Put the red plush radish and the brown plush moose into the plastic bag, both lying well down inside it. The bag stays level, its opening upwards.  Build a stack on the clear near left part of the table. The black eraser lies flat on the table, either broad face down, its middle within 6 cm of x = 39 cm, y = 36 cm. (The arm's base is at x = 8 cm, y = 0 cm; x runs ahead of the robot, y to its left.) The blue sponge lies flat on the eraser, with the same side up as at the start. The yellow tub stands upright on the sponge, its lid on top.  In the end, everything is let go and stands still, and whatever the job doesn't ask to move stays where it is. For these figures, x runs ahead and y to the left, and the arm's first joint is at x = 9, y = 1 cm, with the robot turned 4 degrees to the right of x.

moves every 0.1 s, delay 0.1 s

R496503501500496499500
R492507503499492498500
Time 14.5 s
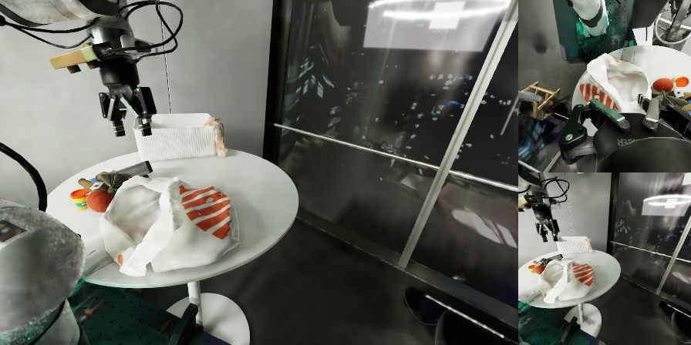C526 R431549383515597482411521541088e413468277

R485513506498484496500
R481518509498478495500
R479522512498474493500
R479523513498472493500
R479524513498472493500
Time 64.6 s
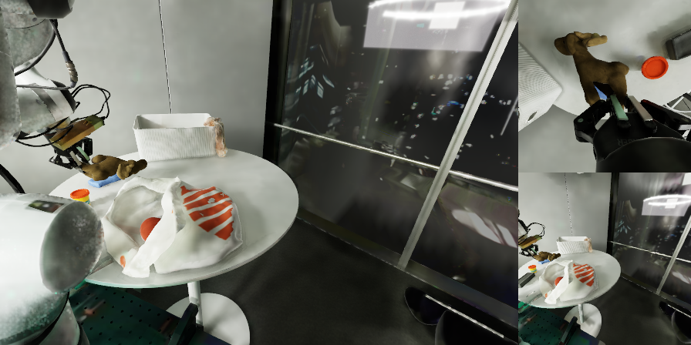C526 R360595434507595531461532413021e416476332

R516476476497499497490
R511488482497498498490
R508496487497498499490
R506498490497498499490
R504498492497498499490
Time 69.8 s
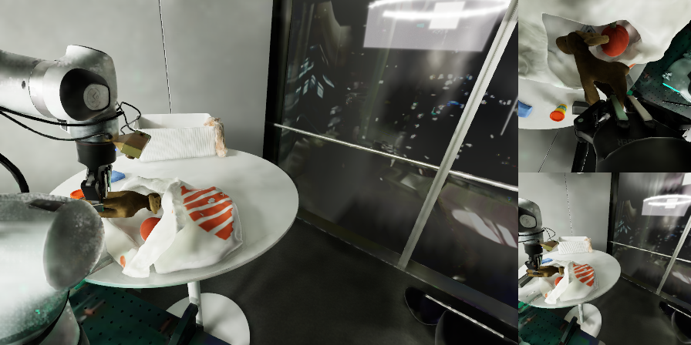C526 R410592372489599490524493403021e427468275

R518532538506505494490
R521528541507506492490
R522523540507507491490
R517518536505506492490
R513516532505507492490
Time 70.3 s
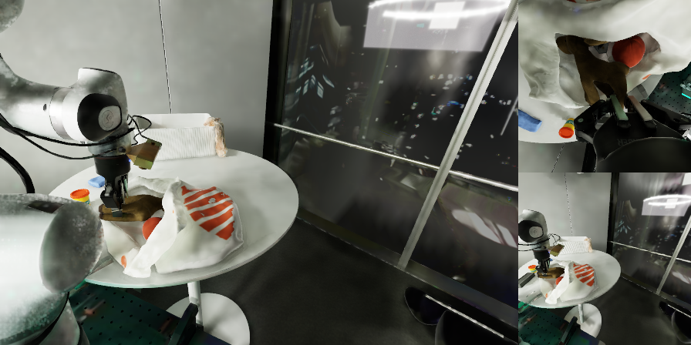C526 R415600380494600497519498402021e426466286

R510515529505508493490
R509514525505508494490
R508513522504508495490
R507512519503507495490
R506510516502506496490
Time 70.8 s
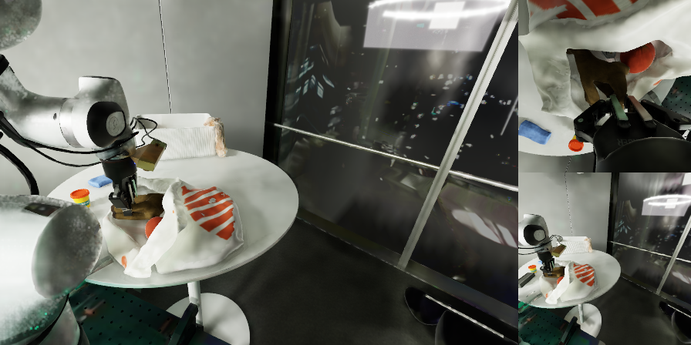C526 R418604387500600502512502401021e424465293

R505511515502505496490
R505511515503506496490
R505513515503506496490
R504511514502505497490
R503509512502504498490
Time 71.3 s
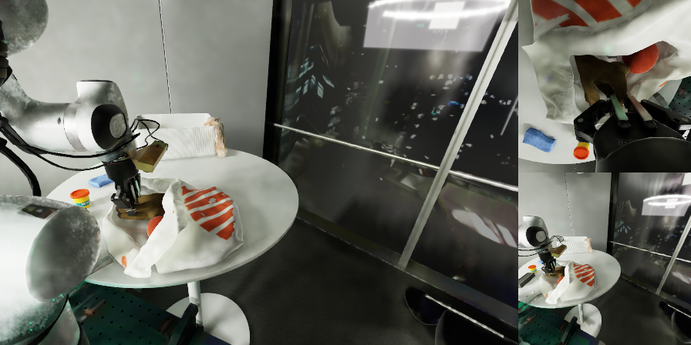C526 R419606389504600504507504400021e424465296

R503508510501503499490
R503508509
R502507508
R502507508
R502506507
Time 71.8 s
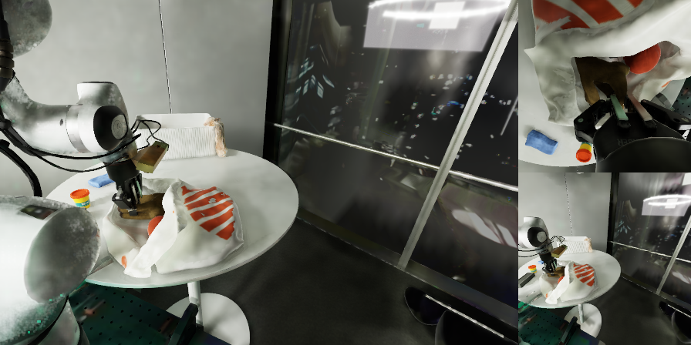C526 R420606391505600505505505400021e424466298

R501505505
R500503502
hold
hold
hold
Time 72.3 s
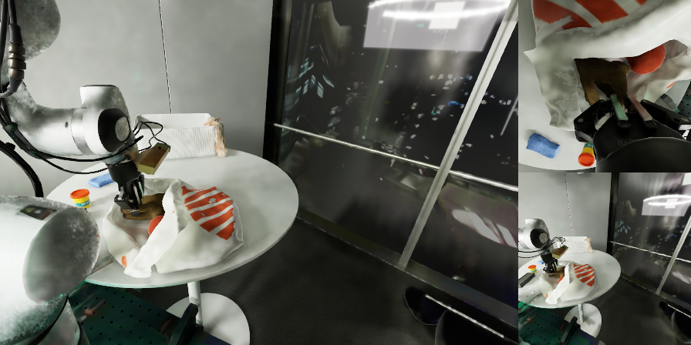C526 R420608392505600505504505400021e424466301

hold
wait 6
R500499499500500500523
R500499499500500500523
R500499499500500500523
R500499499500500500514
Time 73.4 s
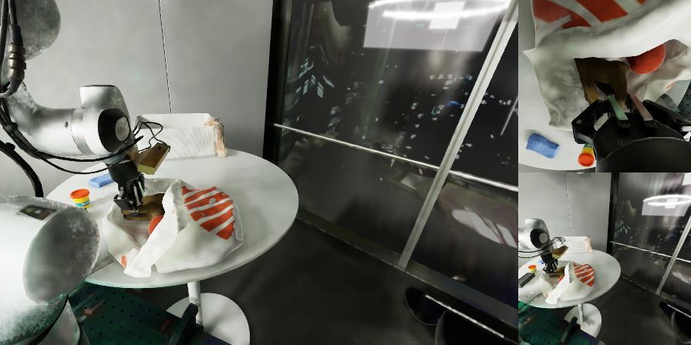C526 R420608392505600505504505400038e424466302

R501499499500500500506
hold
hold
hold
hold
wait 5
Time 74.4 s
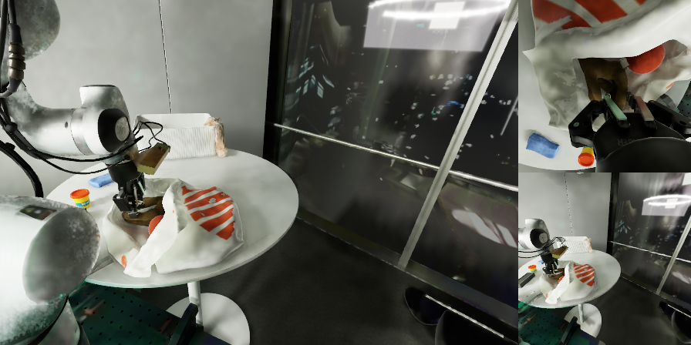C526 R420608392506600505504505400044e424466301

hold
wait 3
R499486499
R498472498
R497453498
R494439499
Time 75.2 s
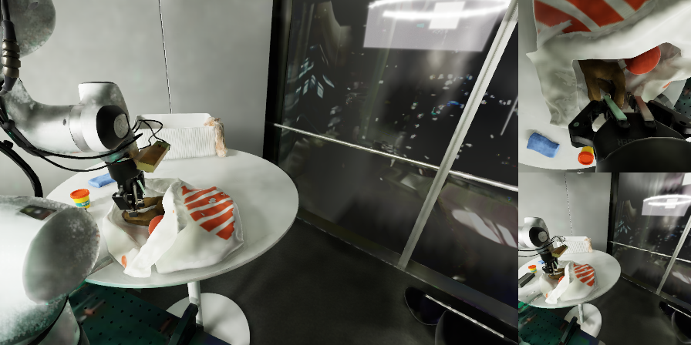C526 R421605391506600504504504400044e424466297

R488432503
R483431507
R474454517500494502500
R467478527499489502500
R462499535498485503500
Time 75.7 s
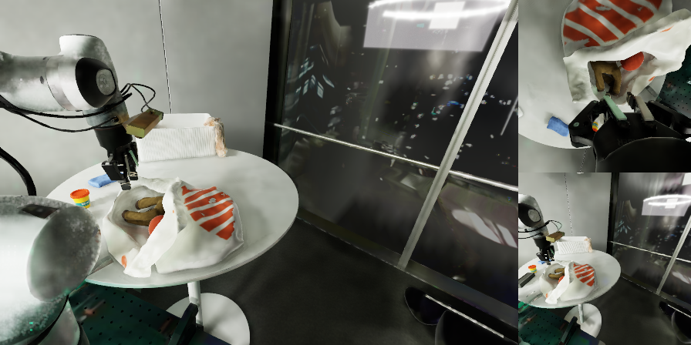C526 R417582394508599507507507400044e423466283

R468509529496488503500
R467515534496487503500
R466518539496486502500
R461518545497484502500
R465517542498487502500
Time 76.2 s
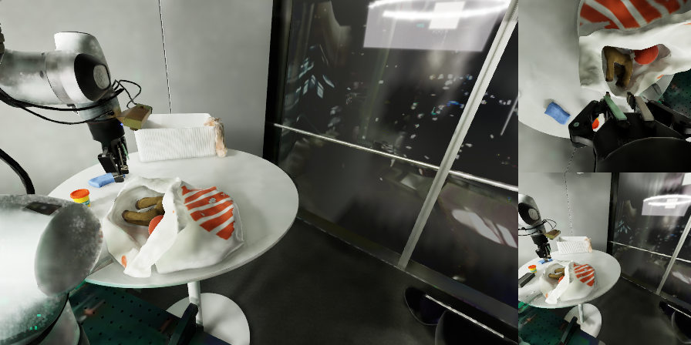C526 R409584401506600505521504402044e423466291

R465518544498486502500
R465519546498485502500
R463519549499483502500
R467518543499486501500
R466519543499485501500
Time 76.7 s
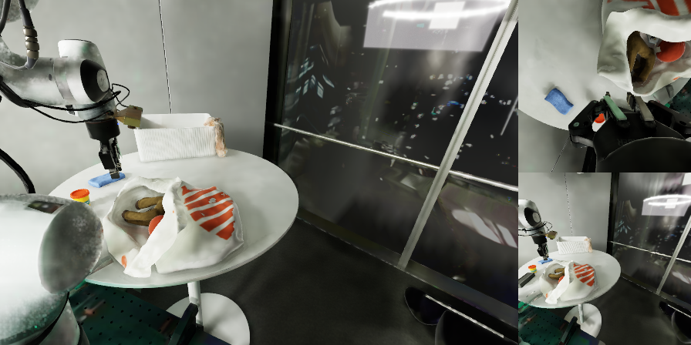C526 R399588412504600504536502407044e422467306

R464520545499484501500
R461520548499483501500
R466518542499486501500
R465520542499486501500
R464521543498484501500
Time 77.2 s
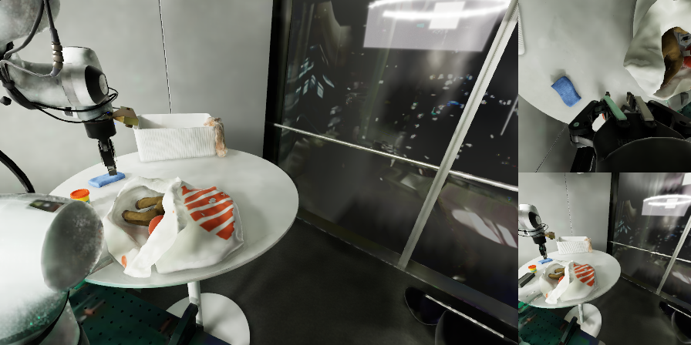C526 R389592423503600503551502414044e420470320

R461521546498483501500
R466519539498486501500
R466520539497486501500
R465520540497485501500
R462521543497483501500
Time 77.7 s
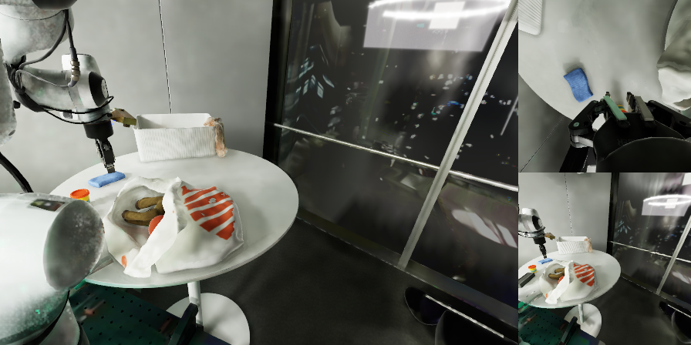C526 R380596434501600503565502424044e418476333

R466519537498486500500
R467520535497487500500
R470519532497488500500
R472517530498489500500
R474515527498490501500
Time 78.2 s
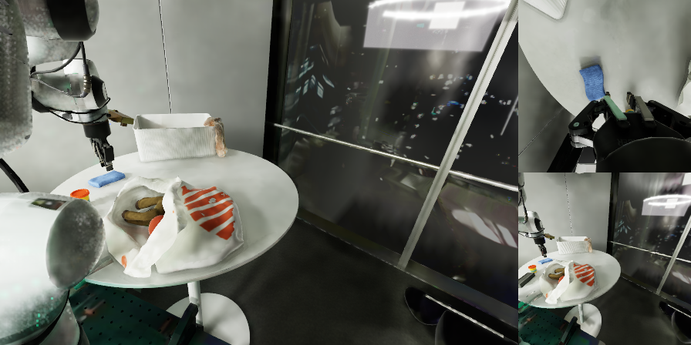C526 R370600446501600502577501436044e416484344

R477515523498491501500
R479514520498492500500
R483512515498494500500
R484511513499495500500
R484511512499495500500
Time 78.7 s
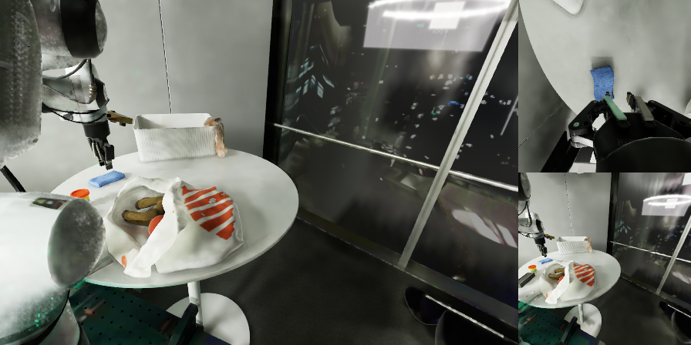C526 R367602450500600501581501441044e414489349

R484511512499495500500
R484511513498495500500
R484511513498495500500
R486511511498496500500
R488511509499497500500
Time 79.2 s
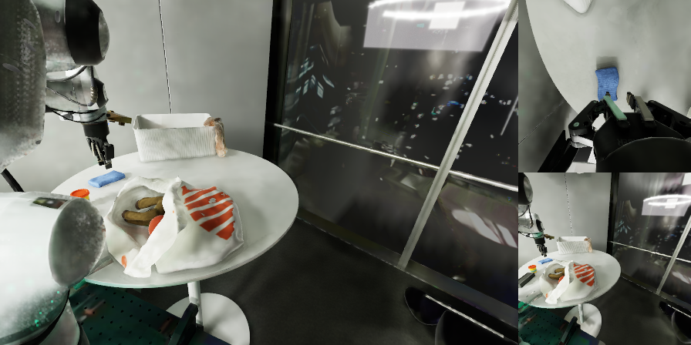C526 R365602453500600501583500444044e414491352

R489510506
R490509505
R490508504
R490508504
R491508504
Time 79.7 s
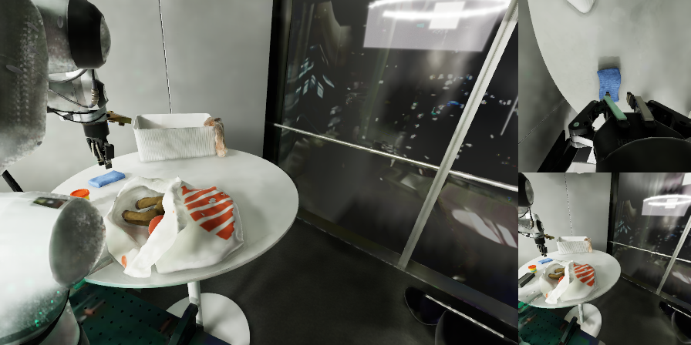C526 R364603454500600501584500445044e413493353

R494507503
R497504503
R499501502
R501498501
R501497499
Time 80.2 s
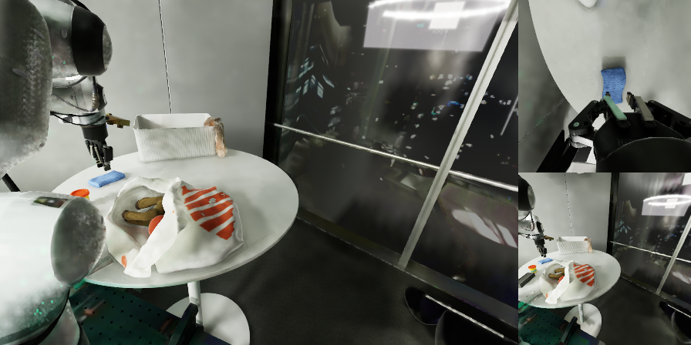C526 R362605455500600500584500446044e412495355

R501498498
R501499498
R501499498
R501499498
R501499498
R501499498
R501499498
R501505499500501500540
R500512501500502500540
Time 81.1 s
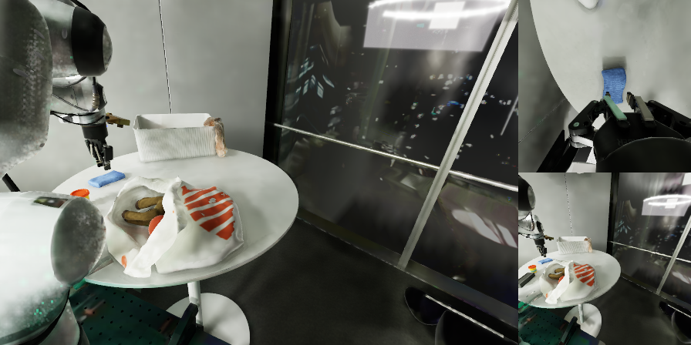C526 R362605455500600500584500446046e412496355

R499518502500502500540
R499524504500503500532
R498528505500503500523
R498528507501503500514
R497525509502503501505
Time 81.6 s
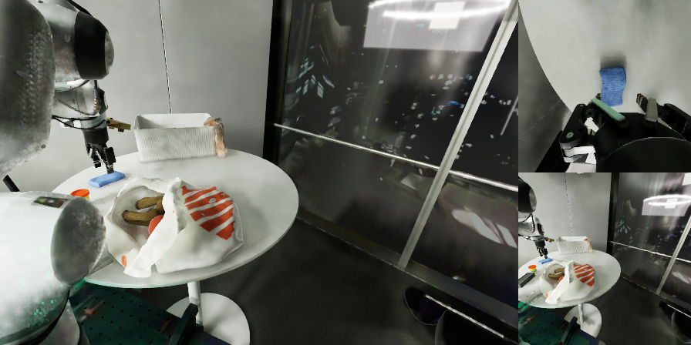C526 R362610454501600497584498446086e412497356

R496522510503503501500
R496518511503503501500
R497516511503503501500
R497515511503503501500
R497515511503503501500
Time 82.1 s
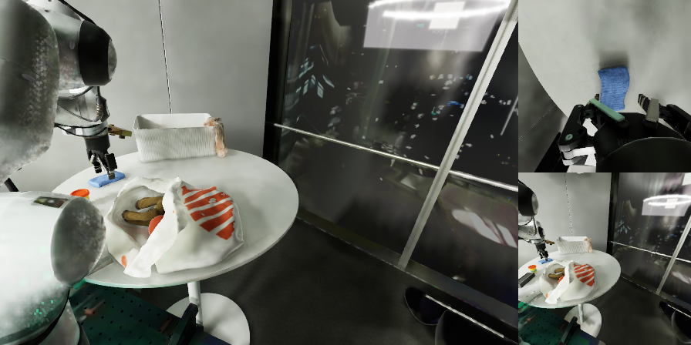C526 R362616453501600497584498446088e412500358

R497515511503503501500
R497512511504503501500
R497510511504503501500
R497507511503503501500
R498506510503503500500
